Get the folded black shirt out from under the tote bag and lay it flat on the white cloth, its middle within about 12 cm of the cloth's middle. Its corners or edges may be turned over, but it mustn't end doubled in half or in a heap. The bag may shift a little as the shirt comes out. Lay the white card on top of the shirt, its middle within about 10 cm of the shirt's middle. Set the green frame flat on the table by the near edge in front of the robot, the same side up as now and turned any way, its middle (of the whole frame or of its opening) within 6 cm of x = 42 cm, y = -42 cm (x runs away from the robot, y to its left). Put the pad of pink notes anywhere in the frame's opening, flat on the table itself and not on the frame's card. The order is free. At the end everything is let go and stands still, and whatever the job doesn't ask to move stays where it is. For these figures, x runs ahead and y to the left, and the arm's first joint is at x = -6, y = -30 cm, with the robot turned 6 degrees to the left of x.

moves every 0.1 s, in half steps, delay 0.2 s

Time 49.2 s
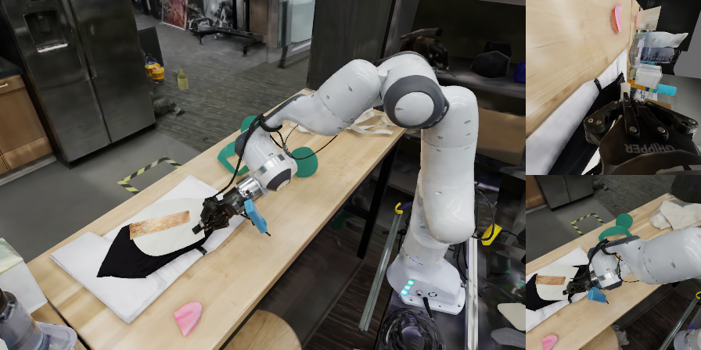C539 R454690416421539452470408475003e579579420

R505498503
R505498503500502500532
R505498503500502500532
R505498503500502500532
R504496499500500500520
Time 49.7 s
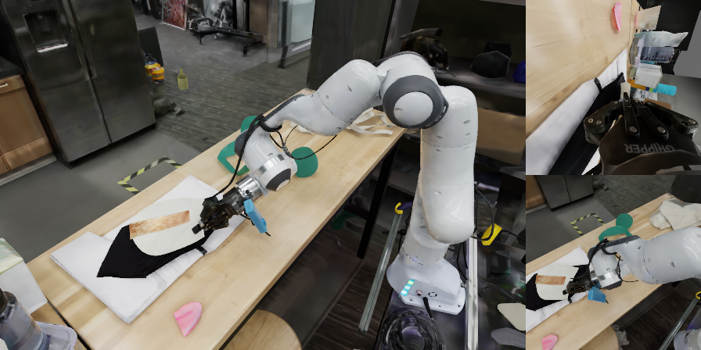C539 R454690417421539452469408476010e579579421

R503494495500500500507
R503494493
R503494493
R503494493
R503494495
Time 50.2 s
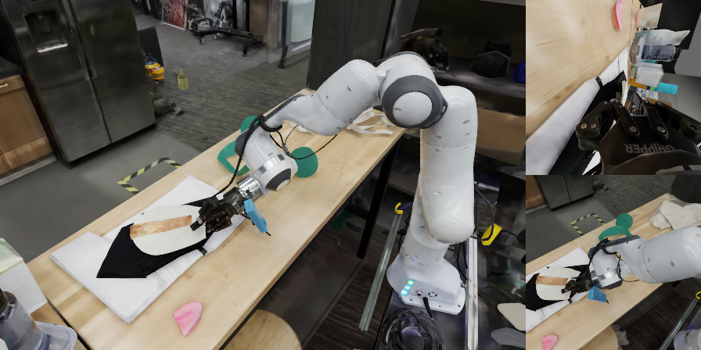C539 R454691417421539453469408476035e579579421

R504494497
R504494497
R504494497
R525484511
R545476524
R564468536
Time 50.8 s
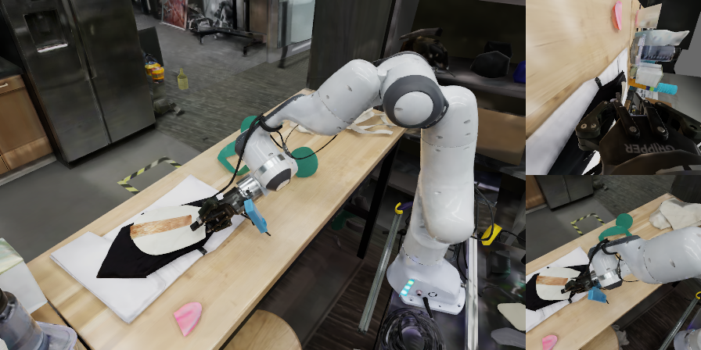C539 R454690417421539453469408476035e580579421

R577460548
R577456560504490499500
R574454567505480497500
R559460560505478495500
R550462566507474495500
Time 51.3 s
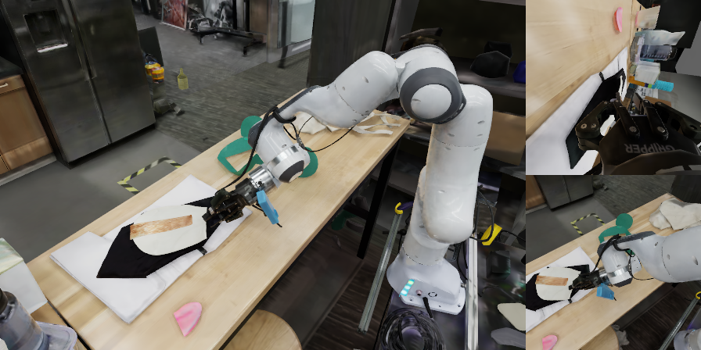C539 R464685424421541454469409473035e588575420

R544466567509472492500
R541470571510468490500
R537468582512468489500
R534468589514468489500
R532470589514468487500
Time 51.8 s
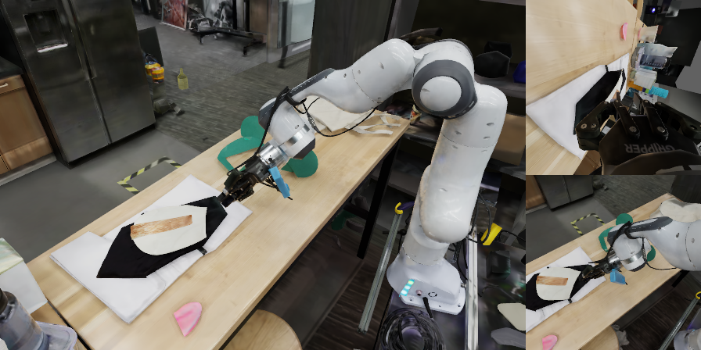C539 R473678436429546447472412462035e596572422

R533478591516468487500
R533484595515468485500
R533494595515468485500
R534506601515466483500
R533516606517466482500
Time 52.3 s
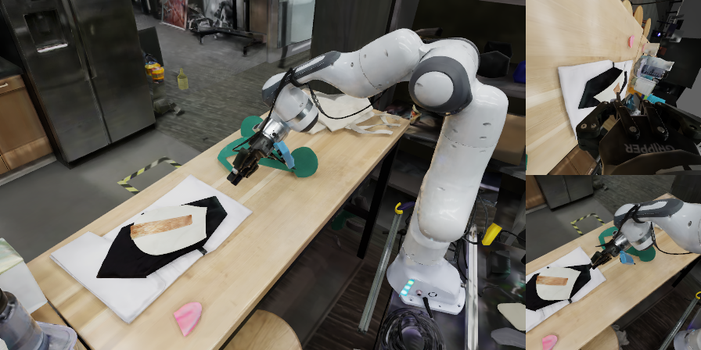C539 R480670451440554441478418447035e598573425

R534524607516466480500
R534532609516466480500
R536536611519464482500
R538540611519466482500
R541542614519464482500
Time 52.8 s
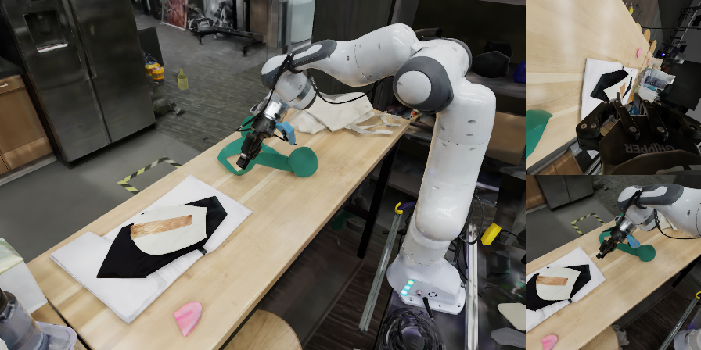C539 R486667466453563437485425436035e594575430

R543542616519464482500
R545540613518466480500
R546540617520466480500
R548542617520466480500
R549540615520466480500
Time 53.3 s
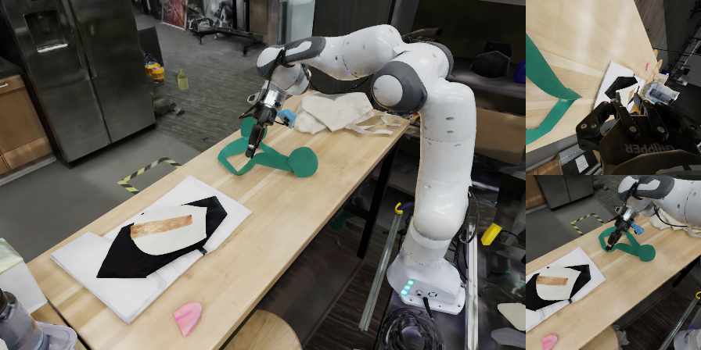C539 R492670482467571438495433426035e587580438

R552540616518466480500
R552540618518466478500
R551540614518468478500
R543538591514474479500
R541536582513478481500
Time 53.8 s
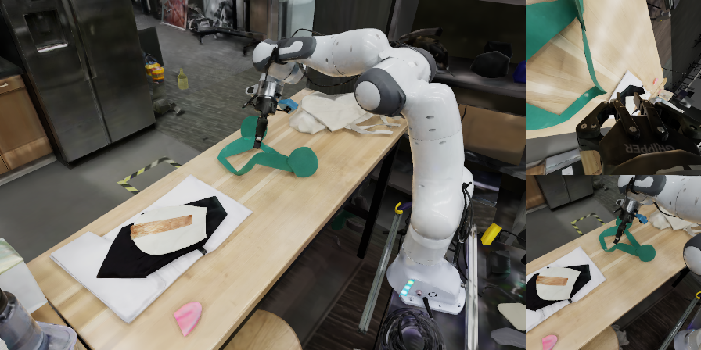C539 R498672499481579442507442419035e581586445

R539534572513480481500
R540530567513482481500
R541528563511484482500
R540526557509486482500
R539528551507488482500
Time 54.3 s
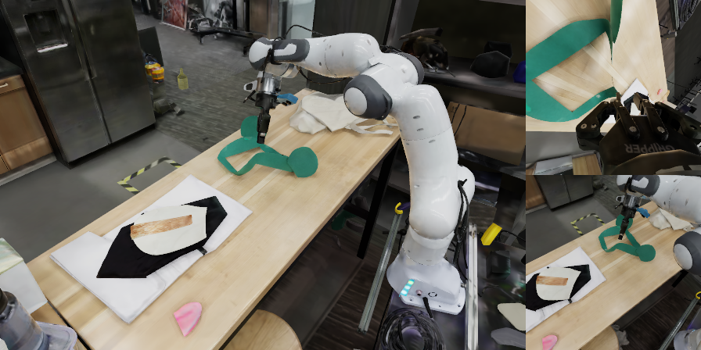C539 R501674509489584446515448416035e577592451

R538528549507488482500
R536528548507490482500
R536528546507490482500
R535526544507490482500
R534526538505492483500
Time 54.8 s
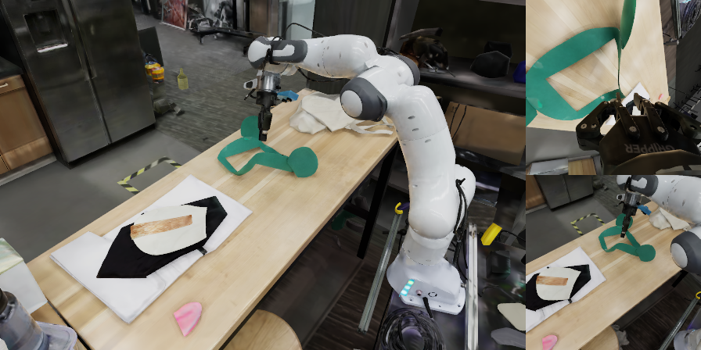C539 R502675513492585448519450415035e576594453

R533526532505494483500
R532524528505494483500
R532524526503496483500
R532524526503496483500
R532524526503496483500
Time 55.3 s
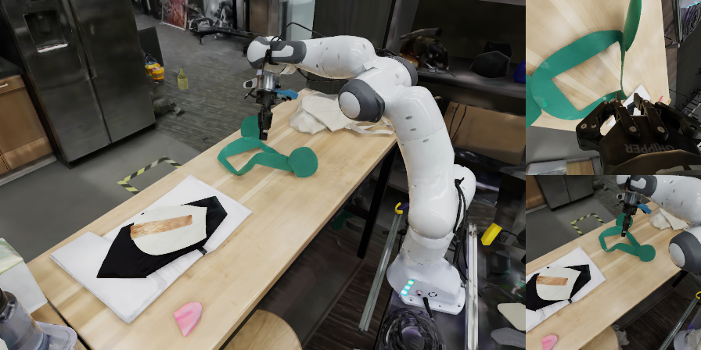C539 R503675515493586449520452415035e575596454

R523522524503498485500
R512514518502498491500
R504504511
R499496504
R500490500
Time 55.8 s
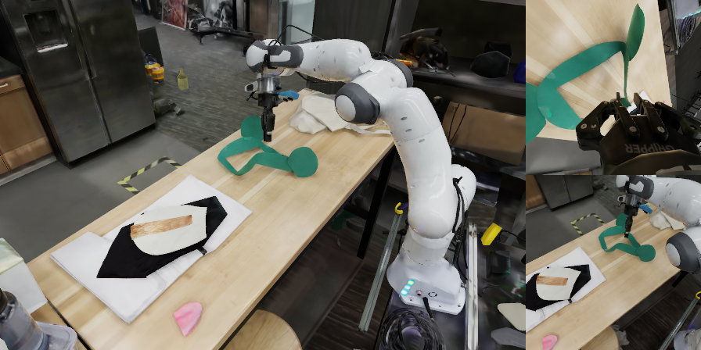C539 R507679518501587450519451415035e574599456

R500492498
R501494496
R501498496
R503498493
R503498493
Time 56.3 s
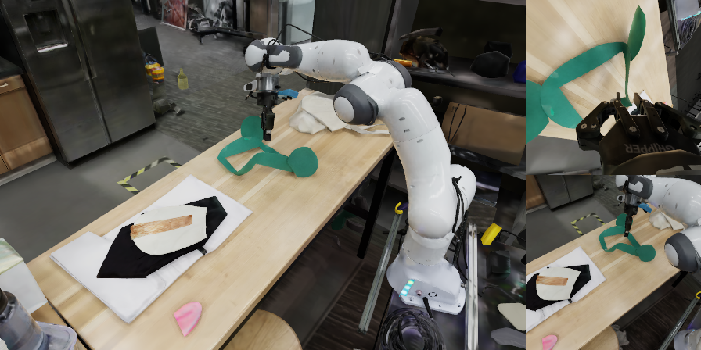C539 R507678519501587451519451415035e573600457

R503498493
R503498493
R503498493
R503500493
R503500493
R501502496
hold
R496502499
R494502501
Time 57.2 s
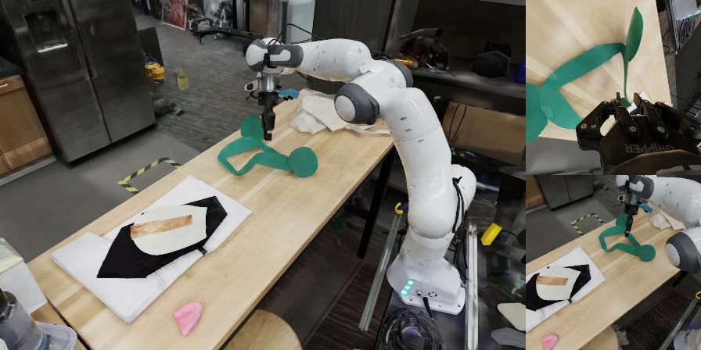C539 R507678519501587450518451415035e574599456

R494502501
R494502501
R496502503
R496502503
hold
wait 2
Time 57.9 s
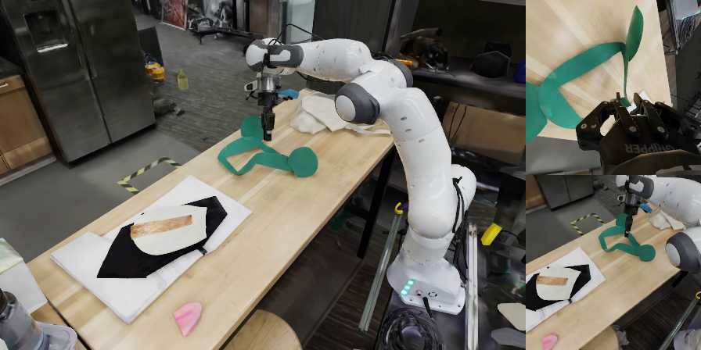C539 R507678518501587450518451415035e574599456

R498524482500502500500
R497542464500504500500
R496556450500506498500
R498542451
R502534457
R504526467
R505524475
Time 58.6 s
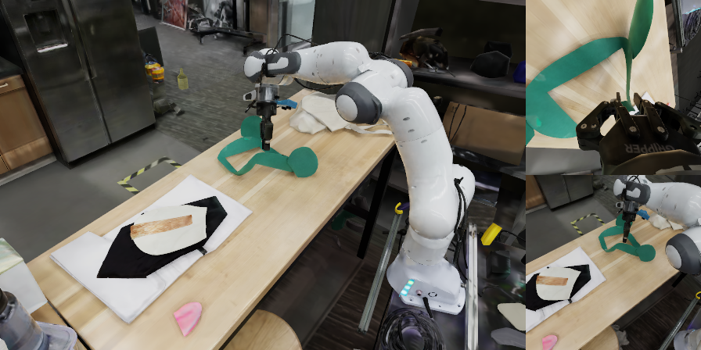C539 R506686513501587451517451414035e573597454

R504522479
R502518481
R501516484
R501512485
R502510487
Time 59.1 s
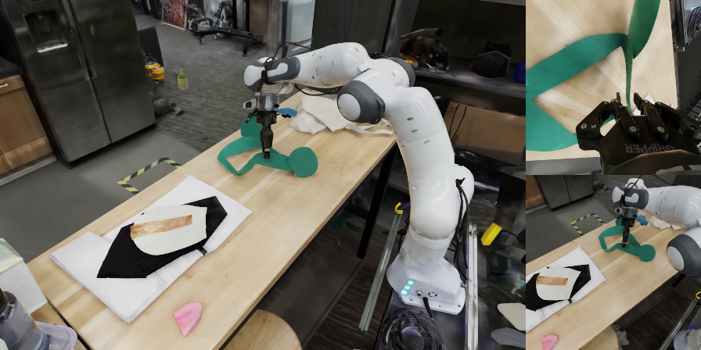C539 R506692509501587451516451414035e574595451

R502510487
R500508490
R501502494
R499498496
R500494498
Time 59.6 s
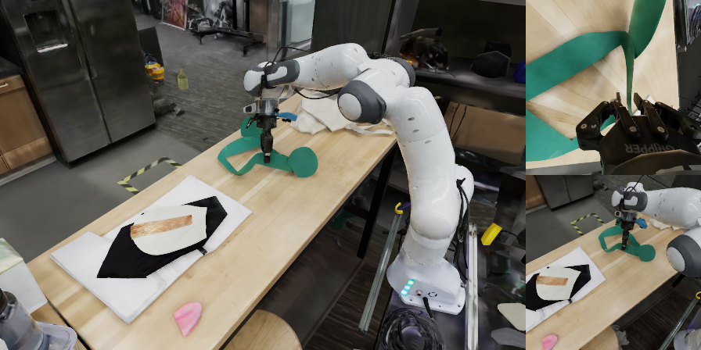C539 R506695507501587451516451414035e574595451

R500494500
R500494500
R500496500
hold
hold
hold
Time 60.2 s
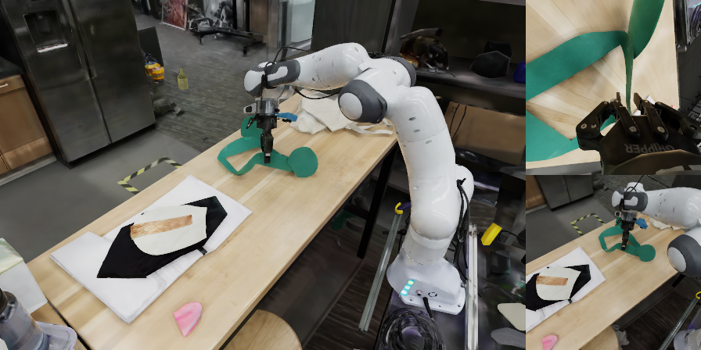C539 R506695507501587451516451414035e574594450

R498500500498500502465
R498500500498500502465
R498500500498500502465
R496500501498500502481
hold
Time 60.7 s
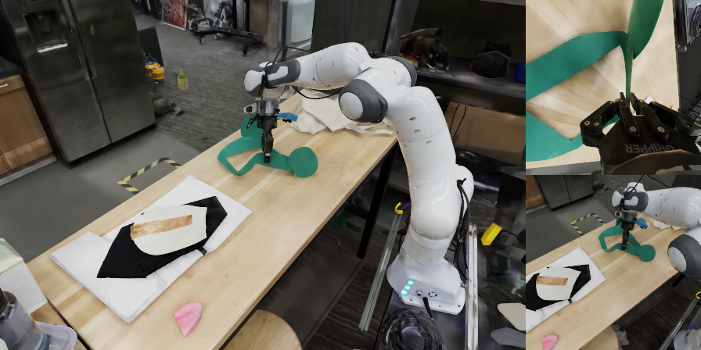C539 R506694507501587451516451414011e574594450

hold
hold
hold
hold
hold
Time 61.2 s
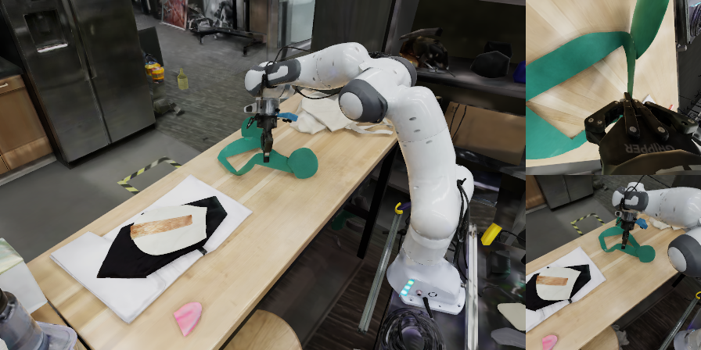C539 R506694507500587451516451414002e574594450

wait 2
R504476497
R507450495
R524440477
R541438461
R558452444
R576472430
R584486422
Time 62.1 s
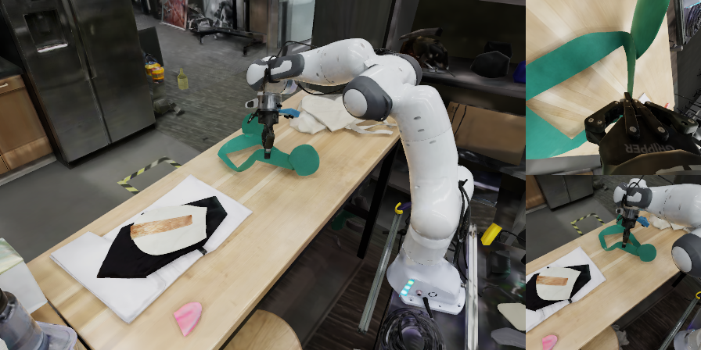C539 R507688505498586450517451415001e577591448

R587494424507498495499
R589498425507496495499
R589496425509496494499
R588498429509496496499
R581498437509496496499
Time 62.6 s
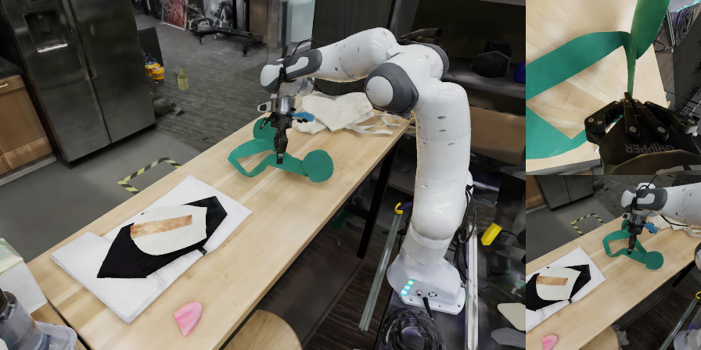C539 R519686492497585447515448416001e587581440

R567498450509496496499
R554510463509496496499
R542518475509494496499
R536524485509494496499
R529520492509494494499
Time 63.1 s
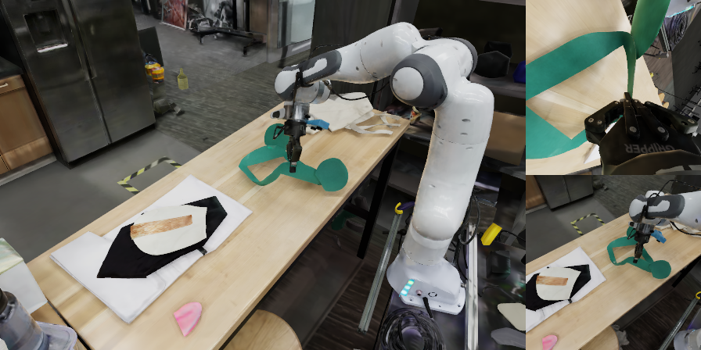C539 R529687482496585447515448416001e597575433

R522518498509494494499
R517514503509494494499
R513514505509494496499
R514516507509494496499
R512518508507494496499
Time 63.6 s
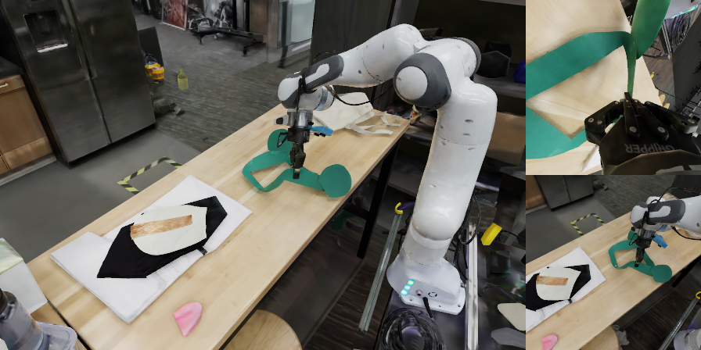C539 R532691479497585448515448416001e598574432

R511516506507494495499
R510512508507494495499
R508510509507496495499
R508510509507496495499
R508508509507496495499
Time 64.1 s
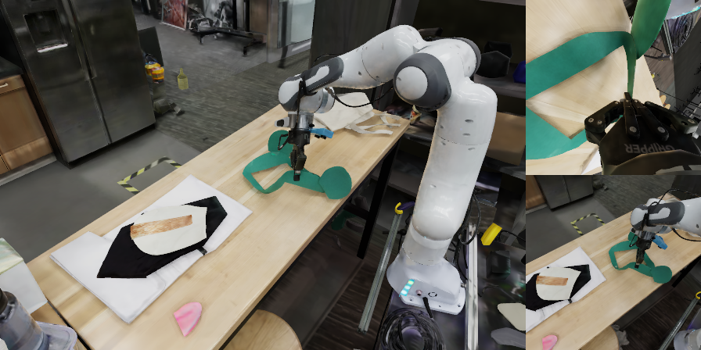C539 R532693479497585448515449415001e598574432

R508508509507496495499
R508508509507496495499
R508506509505496495499
R505504505503496495499
R503502504
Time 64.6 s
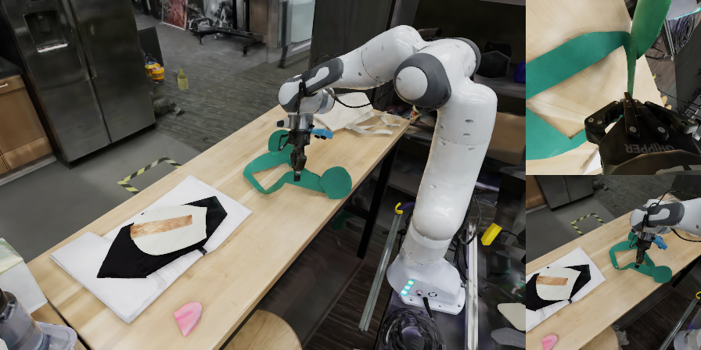C539 R533694480498586449516450415001e598574432

hold
R499498504
R499498504
R499498504
R499498504
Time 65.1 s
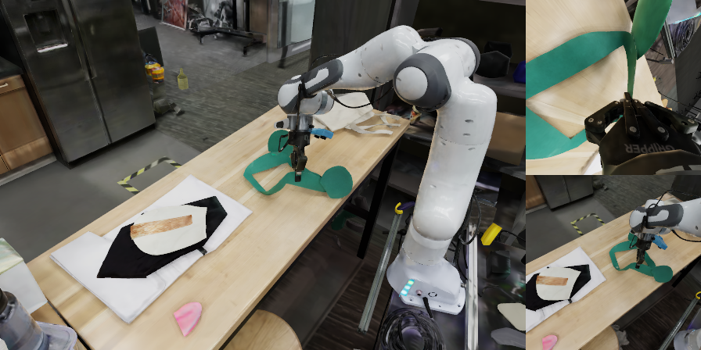C539 R533694480500587450517451414001e597574432

R499498504
R499498504
hold
hold
hold
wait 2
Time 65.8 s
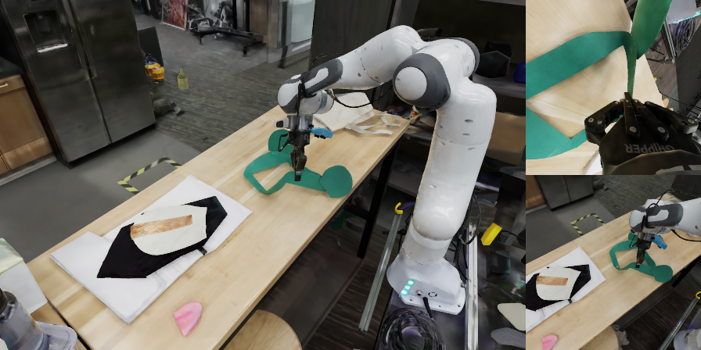C539 R533694481500587451516451414001e597574432

hold
R501498496
R501498496
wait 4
R500500500500500502540
R500500500500500502540
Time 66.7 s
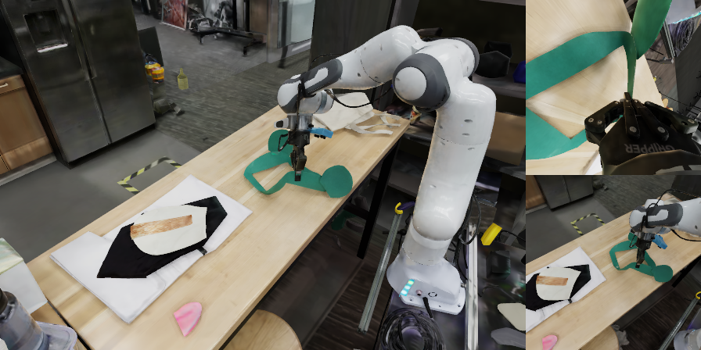C539 R533694480500587450516451414001e597574432

R500500500500500502540
R500500500500500502540
R500500500500500502540
R500500500500500502540
R500500500500500502534
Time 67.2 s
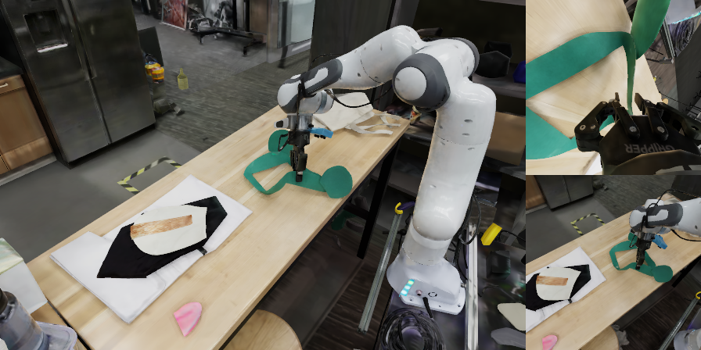C539 R533694480500587450516451414047e597574432

R500500500500500502522
R500500500500500502509
hold
hold
hold
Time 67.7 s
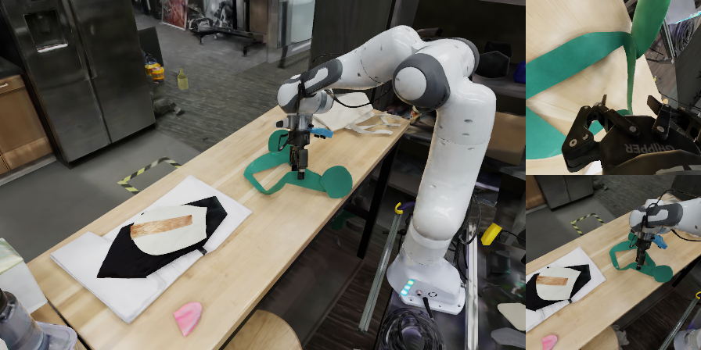C539 R533694480500587450516451414087e597574432

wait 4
R500462518
R500424541
R496386554
R493360558
R480386520503506493500
R467420480508514488500
R461456449509518484500
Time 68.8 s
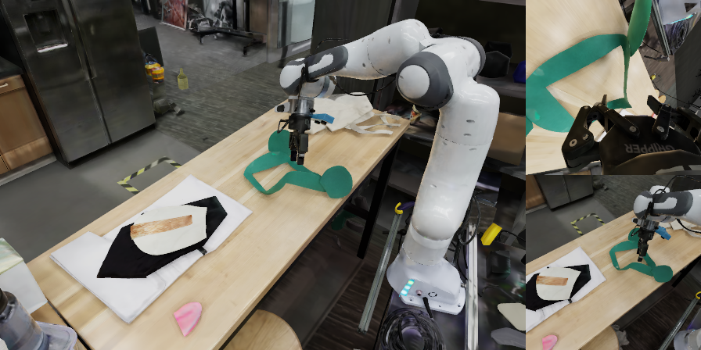C539 R532680487496587450517452414087e600574431

R458480423509518484500
R456494413511518485500
R460502412512518487500
R464502409512520487500
R464502409512520489500
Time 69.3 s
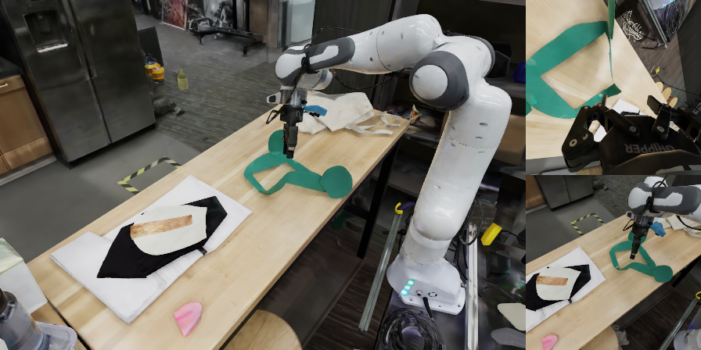C539 R523672479495589454505454411087e604572427

R464500411512520489500
R462498410512520489500
R460498410512520489500
R460498412513520491500
R460498414513520491500
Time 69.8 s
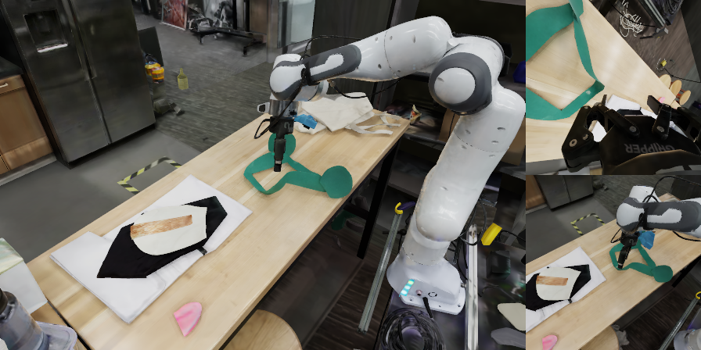C539 R514672463494591459493459409087e608570421

R460500414511522492500
R461500416511522492500
R458500414511522492500
R456500413511522492500
R457500415511520492500
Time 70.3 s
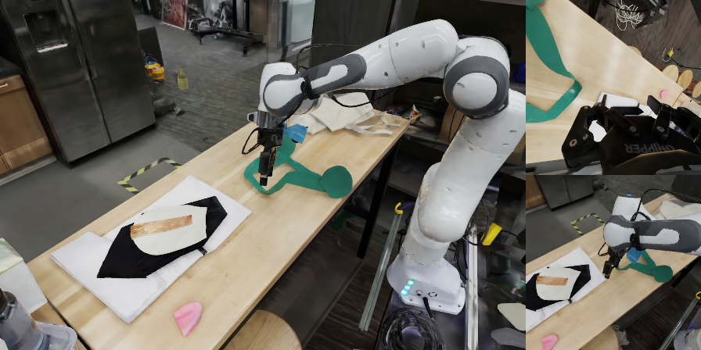C539 R505672447492593465480464409087e610569417

R457502415513520491500
R457506417513520491500
R457508419513520491500
R455514419513522491500
R453520420512522489500
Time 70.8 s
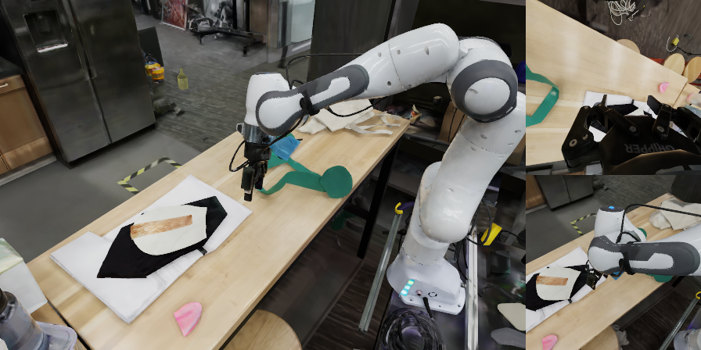C539 R496672431491595470468469410087e609569414

R450526422512520489500
R446530423512520489500
R440532422512520489500
R436530423513520491500
R433532422511520492500
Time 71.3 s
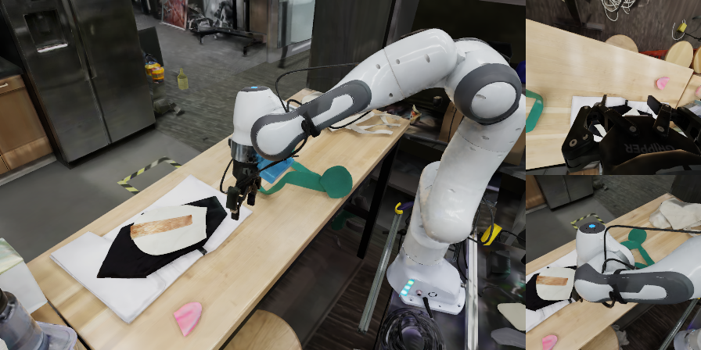C539 R489674416492597477456476414087e606570412

R431534420511522492500
R433536422511522492500
R431540422511520492500
R431542420509520492500
R431544422509520492500
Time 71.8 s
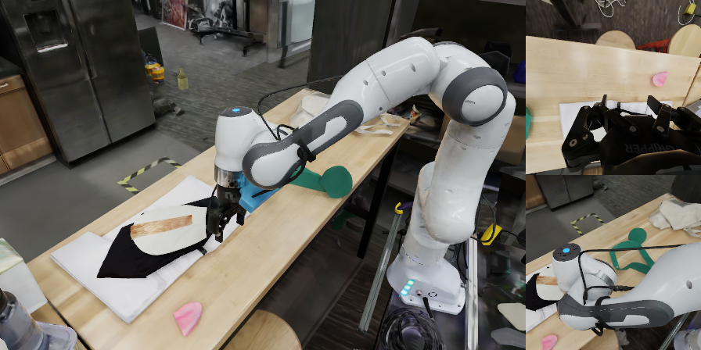C539 R481679402493599484444483419087e597572412

R431546420509520492500
R431548420511522492500
R433548420511522492500
R433550418511522492500
R433550418509520492500
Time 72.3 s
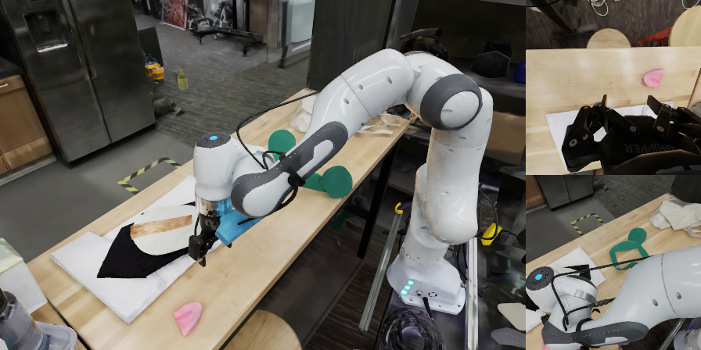C539 R472686388495599490434489425087e585576411

R438548423509520492500
R450536445509514492500
R456532454509514492500
R460526465509512494500
R465524468509512494500
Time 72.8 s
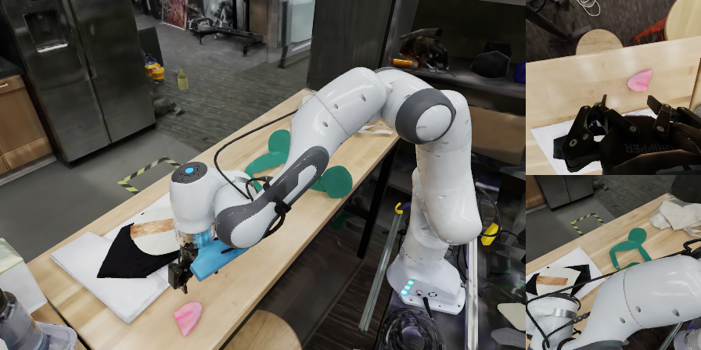C539 R464693375497600493427493432087e573582408

R467524470509510494500
R472522473509510494500
R475520478509508494500
R476520482509508496500
R478518484509508496500
